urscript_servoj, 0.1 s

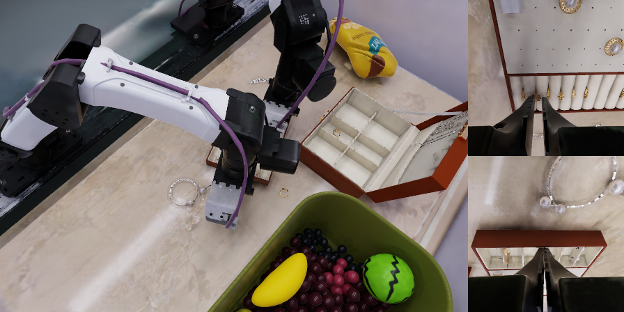R joints 32 137 117 -73 0 95, 366 -27 36, -5 -1 -100, -89 -45 5, 0. L joints -24 113 81 -49 10 46, 346 152 39, 7 -21 -98, -94 -35 1, 9. Camera 529 -248 645, -28 35 -89, 76 65 2
servoj([0.5634, 2.3907, 2.0482, -1.2753, -0.0038, 1.6622]) # right
rq_move(255) # right
servoj([-0.4128, 1.9771, 1.4145, -0.8536, 0.1694, 0.7951]) # left
rq_move(228) # left

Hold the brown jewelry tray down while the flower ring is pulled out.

servoj([0.5616, 2.4104, 2.0323, -1.2611, 0.0086, 1.6698]) # right
servoj([-0.4118, 1.9609, 1.4205, -0.8526, 0.1673, 0.7955]) # left
rq_move(227) # left
